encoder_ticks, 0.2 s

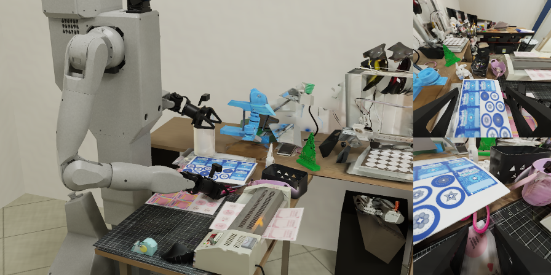R joints 5 -20 44 93 -5 -13 14, 399 106 14, 48 74 -47, 84 -55 -1, 47. L joints -52 4 4 -143 6 22 1, 319 240 264, 93 -3 -37, -3 -100 1, 89. Camera 955 -1659 933, -32 88 -34, 94 34 0
2106,1815,2543,3111,1993,1901,2206,47,1452,2096,2097,421,2118,2304,2057,89

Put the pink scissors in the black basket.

2096,1825,2549,3100,2000,1897,2204,48,1452,2096,2097,421,2118,2304,2057,89
